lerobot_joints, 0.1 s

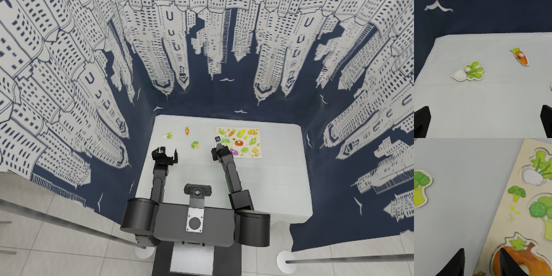R joints -17 3 19 -90 -11 5 61, 497 -59 49, 62 31 -72, 42 -91 -3, 31. L joints -4 -4 2 106 4 -1 -32, 448 229 89, 94 0 -33, 0 -100 -1, 99. Camera -126 -38 1294, 49 3 -87, 8 -100 1
{"right_j1.pos": -16.7, "right_j2.pos": 2.9, "right_j3.pos": 19.0, "right_j4.pos": -89.9, "right_j5.pos": -11.2, "right_j6.pos": 5.0, "right_j7.pos": 60.7, "right_grip.pos": 31, "left_j1.pos": -3.6, "left_j2.pos": -4.3, "left_j3.pos": 1.9, "left_j4.pos": 106.0, "left_j5.pos": 4.0, "left_j6.pos": -0.7, "left_j7.pos": -31.8, "left_grip.pos": 99}

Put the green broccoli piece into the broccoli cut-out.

{"right_j1.pos": -23.0, "right_j2.pos": 2.7, "right_j3.pos": 21.6, "right_j4.pos": -84.7, "right_j5.pos": -14.9, "right_j6.pos": 11.6, "right_j7.pos": 61.0, "right_grip.pos": 32, "left_j1.pos": -3.6, "left_j2.pos": -4.3, "left_j3.pos": 1.9, "left_j4.pos": 106.0, "left_j5.pos": 4.0, "left_j6.pos": -0.7, "left_j7.pos": -31.8, "left_grip.pos": 99}
